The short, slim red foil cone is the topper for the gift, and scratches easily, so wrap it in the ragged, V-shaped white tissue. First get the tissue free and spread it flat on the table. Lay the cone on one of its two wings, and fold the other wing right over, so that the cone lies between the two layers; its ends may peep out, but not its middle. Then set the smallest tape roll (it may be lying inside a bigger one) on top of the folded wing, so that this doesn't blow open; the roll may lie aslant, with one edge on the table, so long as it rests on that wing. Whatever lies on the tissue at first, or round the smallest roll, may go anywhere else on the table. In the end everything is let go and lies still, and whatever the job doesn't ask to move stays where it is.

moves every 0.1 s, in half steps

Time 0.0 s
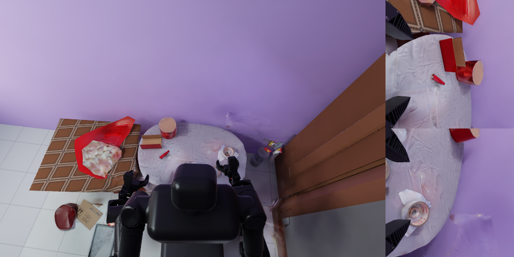C561 R563814368485559579598500518095e579766237 L426812343522557579596500473095e437749217

R503508508496500499494
R504516515491498497494
R510530535483496497478e542524572
R511544547475494494480e551530603
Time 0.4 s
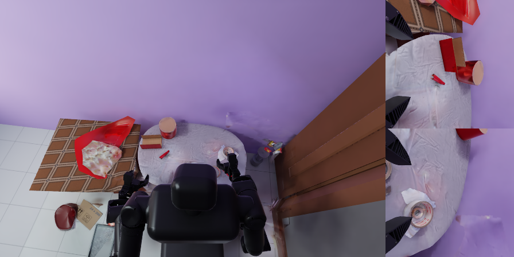C561 R564819371485567573598501520083e582769245 L426812343522557579596500473095e437749217

R512524539485496494485
R506524540485496496475
R508540537477494496480
R511530543481496495484e526508589
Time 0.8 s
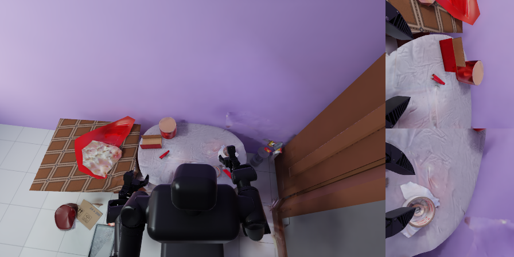C561 R567826379485577562597500523057e587772262 L426812343522557579596500473095e437749217

R508524535485496496476e524502573
R508526527487496496481
R506520525489498496486
R505518519489498498495
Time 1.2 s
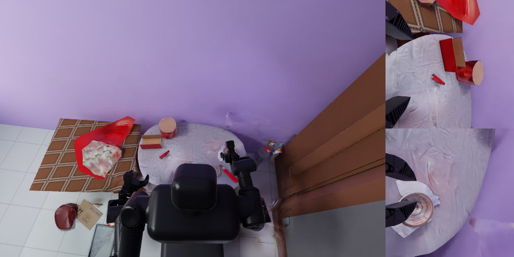C561 R568830384486582555597500524037e589772274 L426812343522557579596500473095e437749217

R504514515492498499500
R504512512494498499500
R502510510494498499493e515492528
R502510510494498499493e517492528
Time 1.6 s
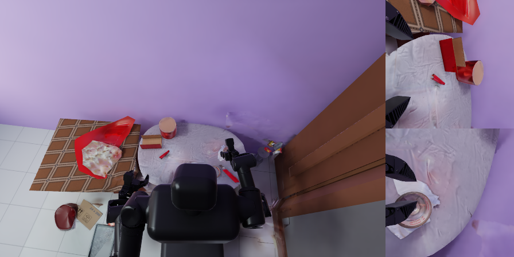C561 R568833386486585551597500526034e591772280 L426812343522557579596500473095e437749217

R506510511493500497495
R501510508
R499506506
hold
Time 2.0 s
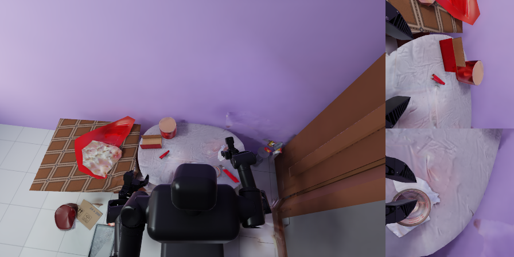C561 R569834388487586549597500525031e591771283 L426812343522557579596500473095e437749217

hold
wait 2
R495516505
R493530509
R495524505
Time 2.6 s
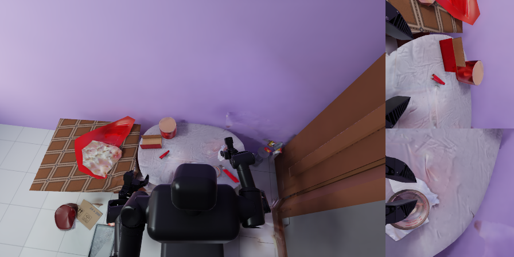C561 R568837389487586549597500526031e591771284 L426812343522557579596500473095e437749217

R498520502
R499522504
R498524500
R498520500e511496506
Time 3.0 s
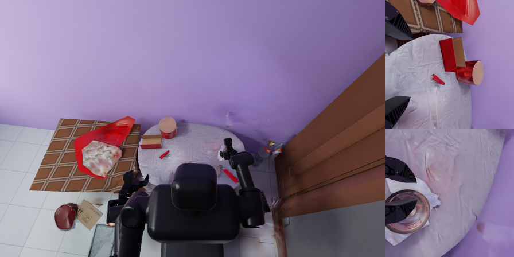C561 R568841389487586549597500526031e590771284 L426812343522557579596500473095e437749217

R500510500e513494506
R506510499
R502512500
R502516500
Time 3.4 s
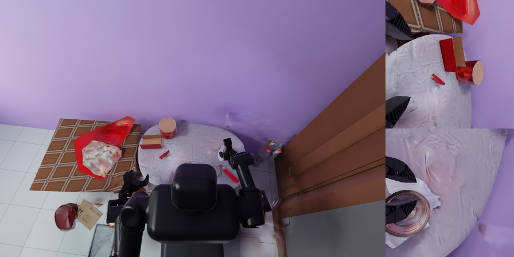C561 R568844390487586549597500526031e592771285 L426812343522557579596500473095e437749217

R502516500
R502510500500498498469
R502504498500498498469
R502500500500500500478
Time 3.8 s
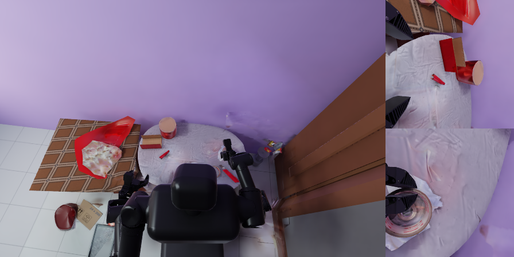C561 R567845389487586549596500526010e592771285 L426812343522557579596500473095e437749217

R504500499500500500491
R504500499500500500491
R504500499500500500491
hold
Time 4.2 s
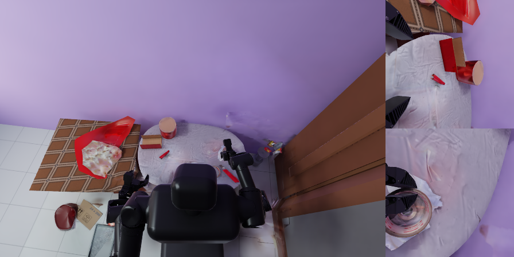C561 R568845389487586549596500527010e592771285 L426812343522557579596500473095e437749217

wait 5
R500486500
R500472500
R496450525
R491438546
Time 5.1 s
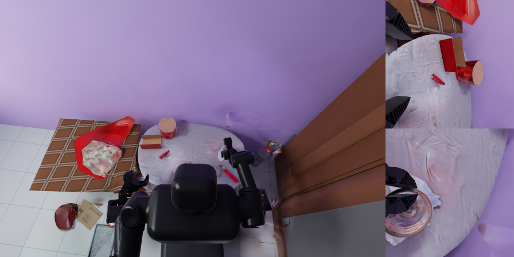C561 R568840391487587547596500526010e592770288 L426812343522557579596500473095e437749217

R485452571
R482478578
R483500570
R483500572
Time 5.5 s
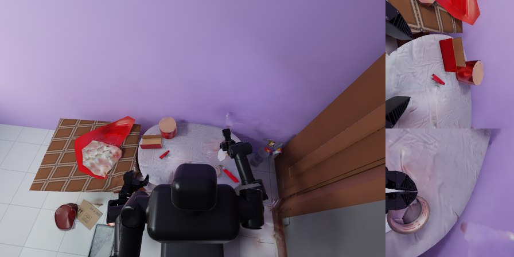C561 R565836405487586549597500526000e589768300 L426812343522557579596500473095e437749217

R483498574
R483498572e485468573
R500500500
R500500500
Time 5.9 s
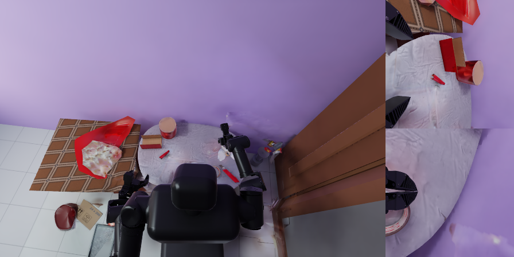C561 R563835413487586549596500526000e587764309 L426812343522557579596500473095e437749217

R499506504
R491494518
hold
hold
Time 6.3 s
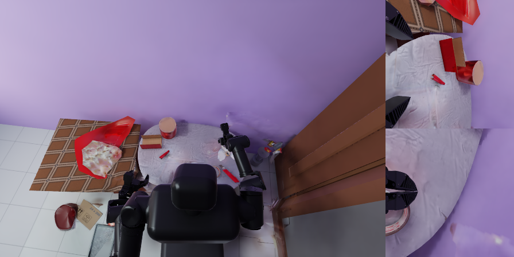C561 R563835414487586549597500526000e587764310 L426812343522557579596500473095e437749217

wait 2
R502500489496500501529
R509502478489500498529
R517502467483500497525
R524500462479500493510
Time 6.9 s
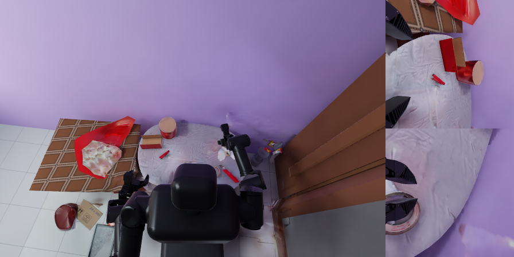C561 R564837409488590542596501526026e587763311 L426812343522557579596500473095e437749217

R520512471483500495500
R513522482489500498500
R508522487493500497500
R506518497e513492506
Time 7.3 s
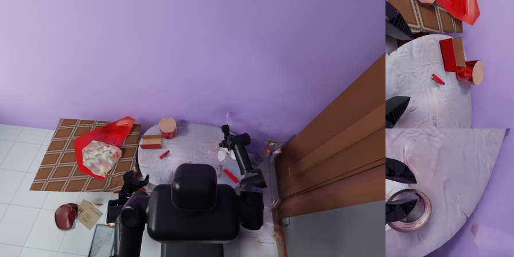C561 R567840404490594533596501526028e588762312 L426812343522557579596500473095e437749217

R502520502e513492506
R508524499
R502518498
R500512500
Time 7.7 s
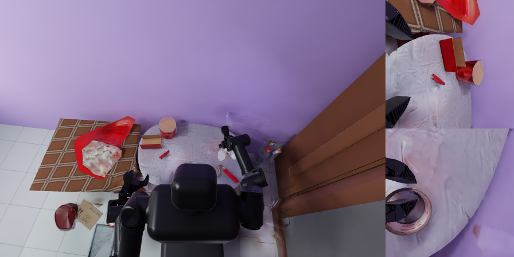C561 R568844405491594533596500526028e589761313 L426812343522557579596500473095e437749217

R500512500
R500514500
R500514500
R498512500
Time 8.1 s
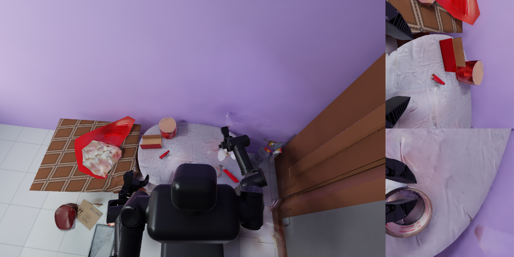C561 R568847405491594533596500526028e589761313 L426812343522557579596500473095e437749217

R498506500500500500472
R498502500500500500472e509494503
R500500500500500500479e511494502
R506500501500500500489
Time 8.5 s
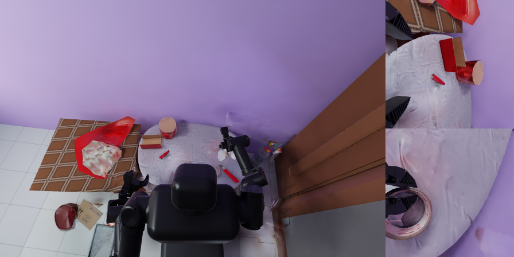C561 R567847405491594533596500526012e589760314 L426812343522557579596500473095e437749217

R504498501500500500489
R502498500500500500489
hold
hold
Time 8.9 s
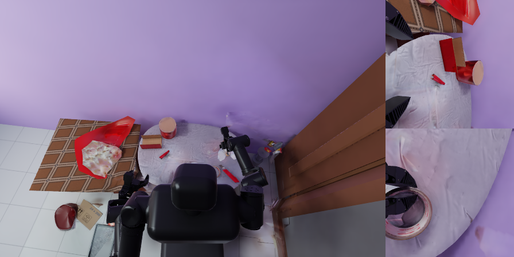C561 R568847405491594533596500526012e589760314 L426812343522557579596500473095e437749217

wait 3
R498484502
R498468502
R491466534
R485474561
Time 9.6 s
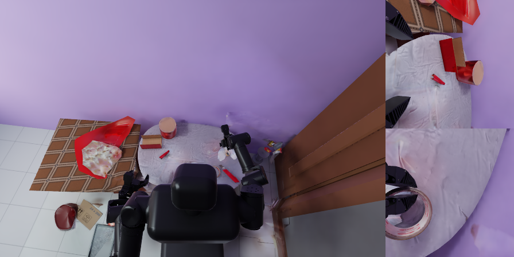C561 R567842408491594533597500526012e589758317 L426812343522557579596500473095e437749217

R487486547
R488496540
R490502542
R483496547
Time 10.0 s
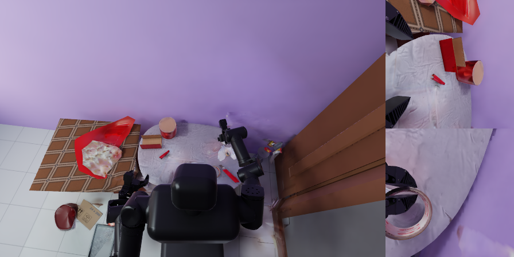C561 R564841418490594533596501526012e583753326 L426812343522557579596500473095e437749217

R493500532
R495510519
R496518515
R496518513
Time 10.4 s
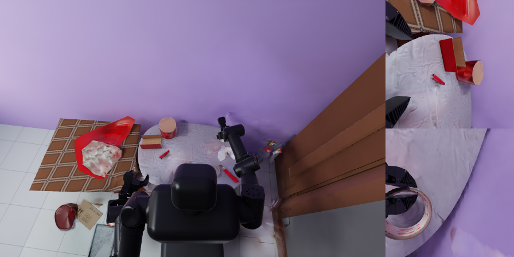C561 R563843422490594534596501526012e578748331 L426812343522557579596500473095e437749217

R498514511
R497512509
R499508504
R500510500
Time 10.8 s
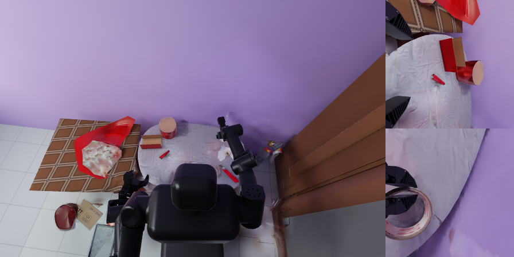C561 R562845424490594533597501526012e574745334 L426812343522557579596500473095e437749217

R500512500e494486511
R498516498e490486512
R510508500499500496517
R504504499500500498517
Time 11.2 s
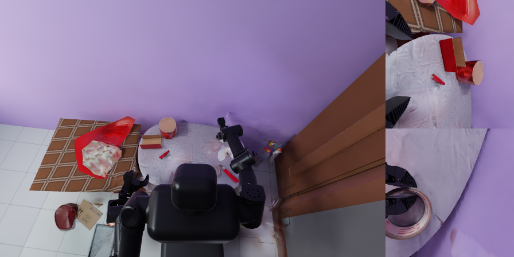C561 R563847423491594533597500526013e573744335 L426812343522557579596500473095e437749217

R498500500500500500515
R498500500500500500507
hold
hold
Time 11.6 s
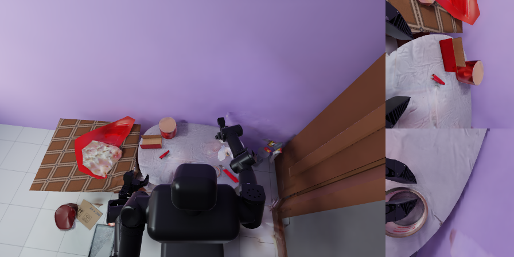C561 R562847424491594533597501526028e573744335 L426812343522557579596500473095e437749217

hold
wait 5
R500486500
R500472500
R505444491
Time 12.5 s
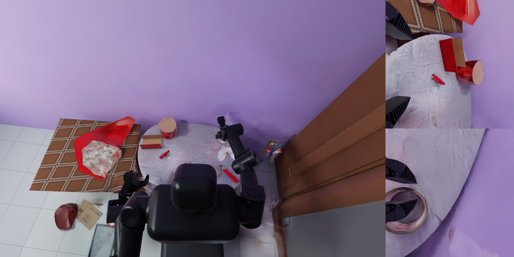C561 R563843423491594533597500526028e577745333 L426812343522557579596500473095e437749217

R507426481502500502500
R516450463507500503505
R520484444509500505505
R527510429507502503500
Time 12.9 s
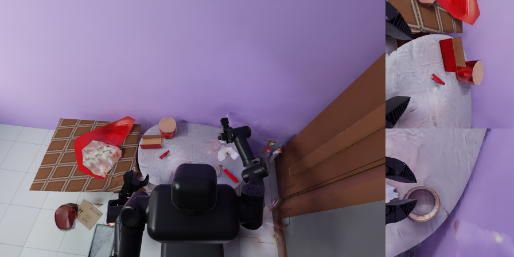C561 R567835415491593537597500525031e591753322 L426812343522557579596500473095e437749217

R526514433509502503507
R526518433507502503506
R528520433507504503505
R524520444507502503510
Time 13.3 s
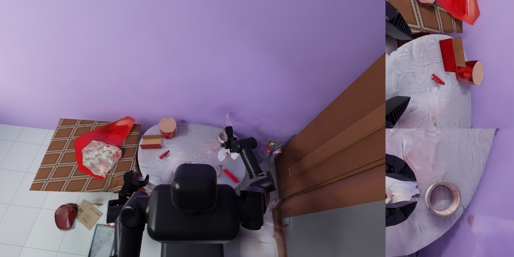C561 R572838403490590542597500523038e599760306 L426812343522557579596500473095e437749217

R519522452504502501509e534508446
R516520463502502502506
R513518470
R508514472502500502500
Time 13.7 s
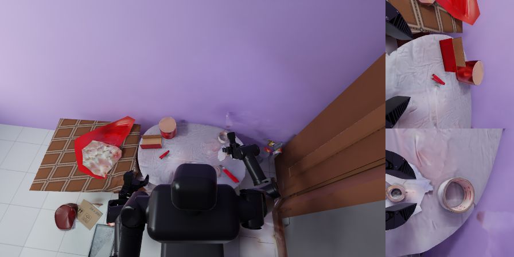C561 R575841397490589544598500522044e604761299 L426812343522557579596500473095e437749217

R507510481
R505508483
R506506485
R506506487502500500500
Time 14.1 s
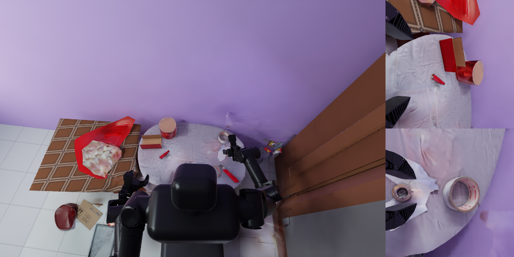C561 R576843394490589545598500521044e605762295 L426812343522557579596500473095e437749217

R506508487
R506508485502500502500
R505504491
R503502495
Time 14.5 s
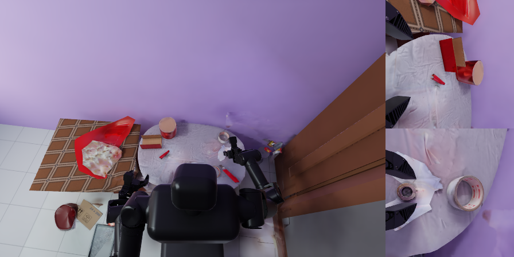C561 R577845392489588546598501521044e606762292 L426812343522557579596500473095e437749217

hold
hold
R500504500
R500510500
R502512498
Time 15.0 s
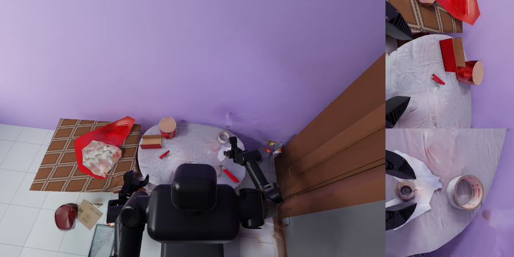C561 R578845392490588547598500521044e606762292 L426812343522557579596500473095e437749217

R497514496
R498514498
R498514498
R498514500
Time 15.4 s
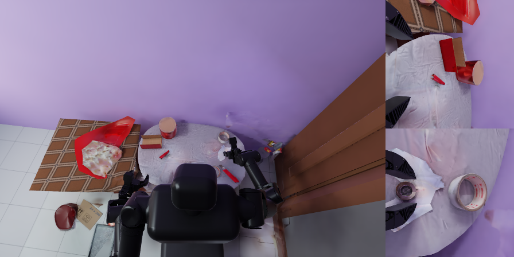C561 R578848392490588546598500521044e606762292 L426812343522557579596500473095e437749217

R498514500
R498512498
R498514498
R498516498
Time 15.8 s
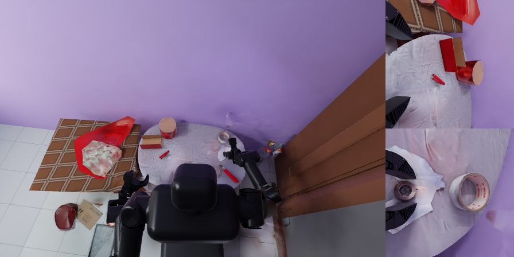C561 R578850392490588547598500521044e605762293 L426812343522557579596500473095e437749217

R497514496
R498512498
R500500500
R500500500500500500500
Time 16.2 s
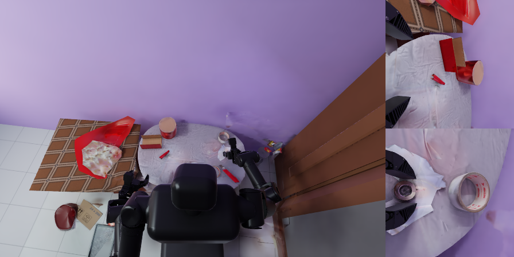C561 R577851393489588547598501521044e605763293 L426812343522557579596500473095e437749217

hold
hold
R499498496
R499494496
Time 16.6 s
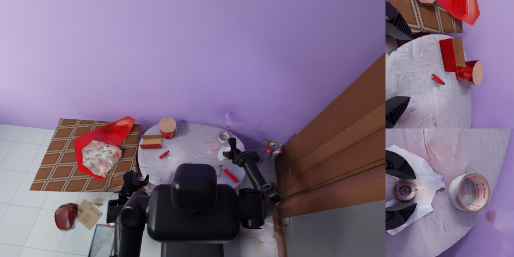C561 R577851393489588547598500521044e605763293 L426812343522557579596500473095e437749217

R500492498500500500482
R502496500500500500482
R500500498500500500485
R500500498500500500492
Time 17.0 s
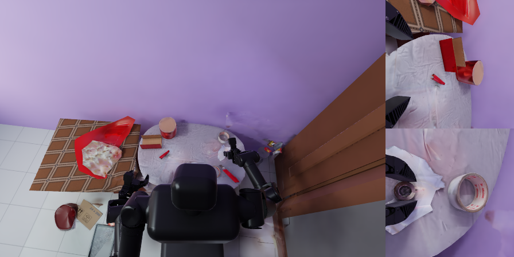C561 R577850393490587547598500521035e605763293 L426812343522557579596500473095e437749217

R500500498500500500492
R500500498500500500492
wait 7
R500482500
R500464500
R479456493
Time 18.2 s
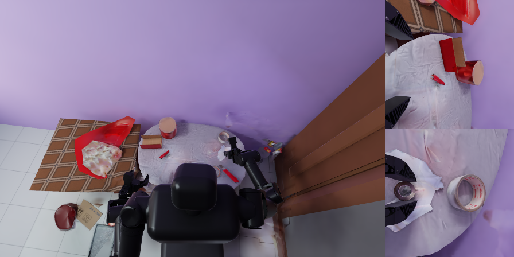C561 R577846392490588547598500521035e606762292 L426812343522557579596500473095e437749217

R454460481
R446470478
R444484476
R439494473
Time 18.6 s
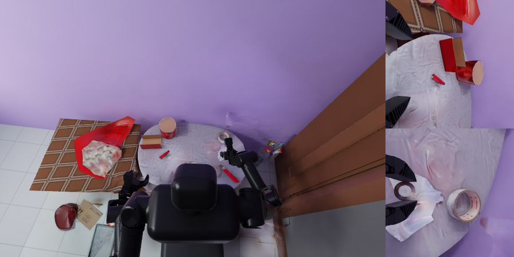C561 R568841387491587548598499521035e603765288 L426812343522557579596500473095e437749217

R426500465
R450500476
R450500476
R443500471
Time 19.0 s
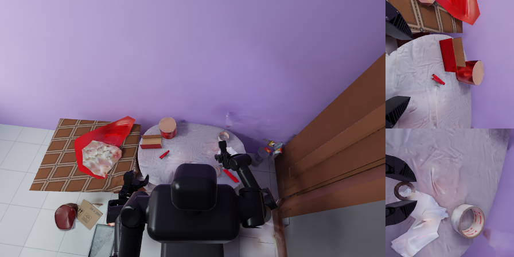C561 R557841382491587548598499520035e598768285 L426812343522557579596500473095e437749217

R424498465
R447500474
R448500476
R441500471
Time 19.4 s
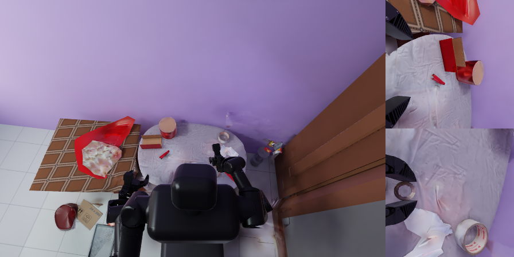C561 R546841377491587548598500520035e592771282 L426812343522557579596500473095e437749217

R423500463
R450500476
R452500477
R445500474
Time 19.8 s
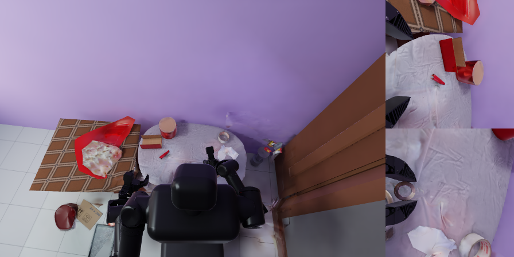C561 R536841371491587548598500520035e586773279 L426812343522557579596500473095e437749217

R432500468
R448498476
R470512487
R481524493e507498507
